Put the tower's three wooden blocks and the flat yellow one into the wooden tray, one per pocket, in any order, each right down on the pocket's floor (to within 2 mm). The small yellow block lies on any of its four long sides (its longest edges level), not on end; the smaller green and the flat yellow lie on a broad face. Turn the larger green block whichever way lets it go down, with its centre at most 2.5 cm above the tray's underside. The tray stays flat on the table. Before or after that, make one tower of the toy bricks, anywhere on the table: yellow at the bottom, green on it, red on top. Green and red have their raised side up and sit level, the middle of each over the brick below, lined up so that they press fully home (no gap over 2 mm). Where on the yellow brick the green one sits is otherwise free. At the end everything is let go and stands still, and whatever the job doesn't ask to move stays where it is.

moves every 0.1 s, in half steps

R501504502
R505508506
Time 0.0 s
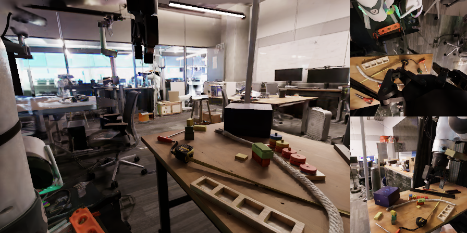C512 R482493374490598519457478588084e409424271

R514526523498494499500
R526544541497488497500
R544566573493478496460
R558584596489470495460
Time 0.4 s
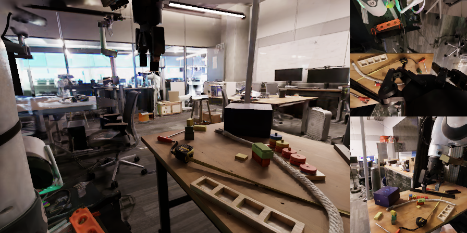C512 R485499379491598518452480585077e414420277

R572592619487464494460
R582594634485460494467
R589594646485460494476
R592594651485458494485
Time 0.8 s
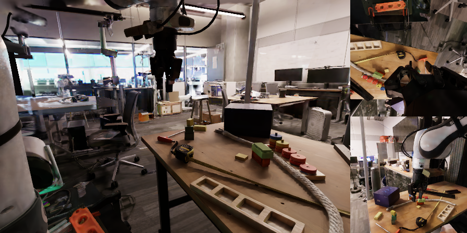C512 R496513395493599511437488576041e432413295

R593594654487458494494
R593594656488458492500
R590592651490460493500
R585592645490462491500
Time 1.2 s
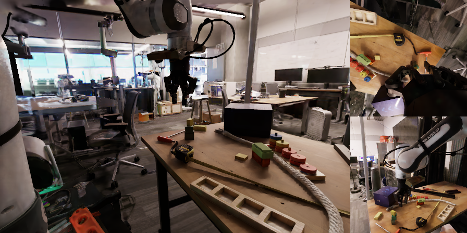C512 R508527414497600503422495563038e452415317

R572582625493468494500
R563574606495474494500
R545550575497480495500
R533528551497486495500
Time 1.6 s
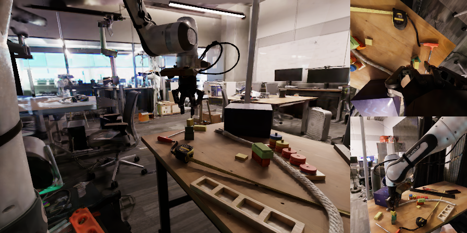C512 R515539427498600500415498553038e464422331

R522508533499492496500
R515496521499494498500
R511492513
R508492509
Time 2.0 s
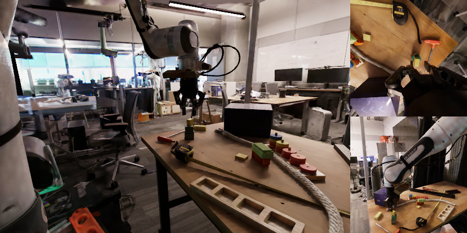C512 R517540429499600501415499552038e466424333

R507494506
R507496506
R505496504
hold
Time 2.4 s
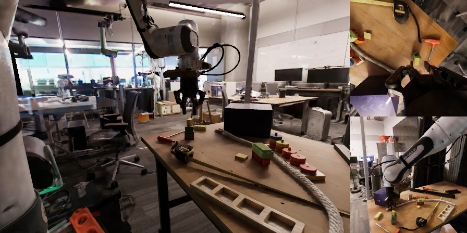C512 R517539430500600500414500551038e466424333

hold
hold
hold
hold
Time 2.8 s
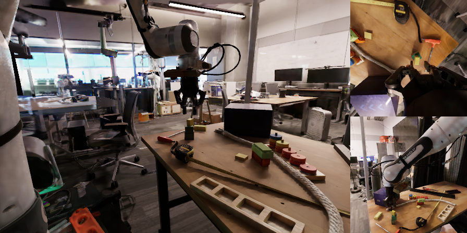C512 R517539430499600500414500551038e466425334

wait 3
R499502502500504500500
R501506502500506500500
R501518504500508500500
R502530507502510501500
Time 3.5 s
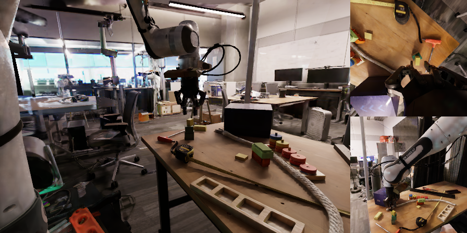C512 R518540430499600499414500551038e467425334

R502538509502510499500
R503542511502508499500
R503536511503506497500
R503528511505506497500
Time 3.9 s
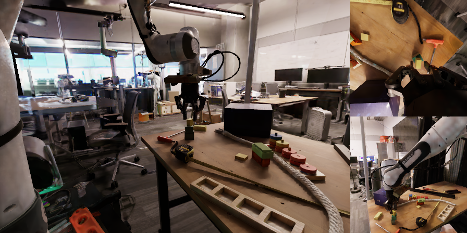C512 R517545430499600498415500552038e468427336

R504516509505506497500
R502508509505506497500
R502502507505506497500
R502502509505506497500
R502502509505504497500
